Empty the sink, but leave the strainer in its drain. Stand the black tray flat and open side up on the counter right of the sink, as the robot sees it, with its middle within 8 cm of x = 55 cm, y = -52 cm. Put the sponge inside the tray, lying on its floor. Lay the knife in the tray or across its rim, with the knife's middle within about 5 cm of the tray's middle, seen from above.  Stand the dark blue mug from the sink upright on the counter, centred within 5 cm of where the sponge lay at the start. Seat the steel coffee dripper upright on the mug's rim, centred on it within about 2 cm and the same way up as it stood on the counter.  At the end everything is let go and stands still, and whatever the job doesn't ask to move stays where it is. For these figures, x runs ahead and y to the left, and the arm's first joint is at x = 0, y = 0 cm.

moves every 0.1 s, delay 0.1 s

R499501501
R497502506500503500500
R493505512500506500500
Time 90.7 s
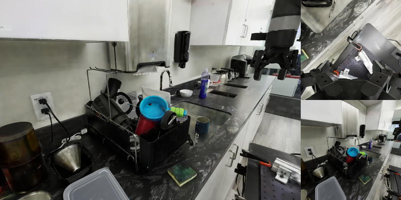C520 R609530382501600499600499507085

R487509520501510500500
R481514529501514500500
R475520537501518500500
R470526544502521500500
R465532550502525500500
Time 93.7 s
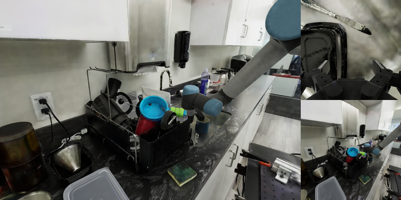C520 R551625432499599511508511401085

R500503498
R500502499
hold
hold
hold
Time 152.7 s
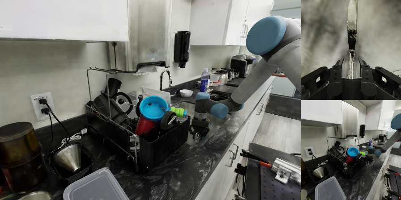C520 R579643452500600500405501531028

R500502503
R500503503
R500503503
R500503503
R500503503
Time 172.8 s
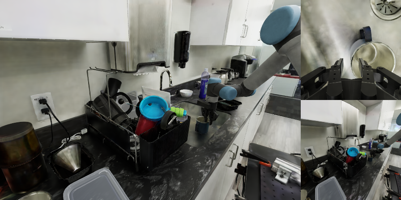C520 R602625474500600501455499590032

R500507498
R500506498
R500506498
R500505498
R500504498
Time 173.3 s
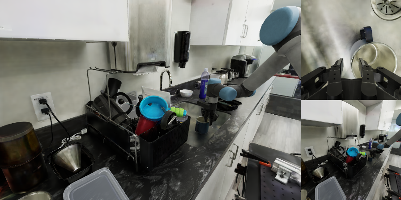C520 R602626474500600500455500590032

R500502499
hold
hold
hold
hold
R500499500500500500468
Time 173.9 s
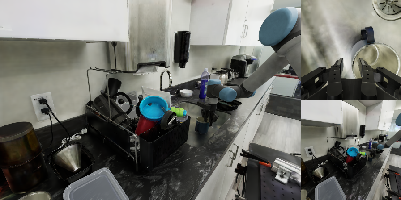C520 R602627474500600500456500590032

R500498500500500500468
R500498500500500500468
hold
R500498501500500500480
R500498501500500500494
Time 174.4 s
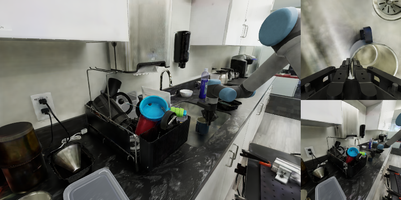C520 R602627474501600500455500590006

R500483501500500500494
R499469500500500500494
R497449498
R494434496
R492423492
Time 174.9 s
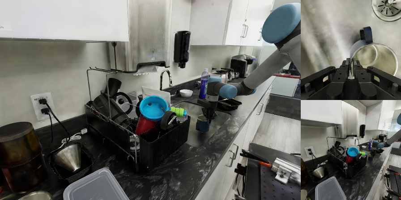C520 R602621473501600499456501590006

R490416489
R491414482
R492414476
R495416467
R497419460
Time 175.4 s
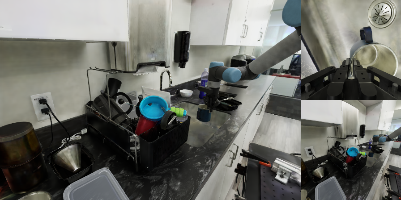C520 R600597468501600499456501590006

R499421453
R500423449
R500442460
R500461472
R500478484
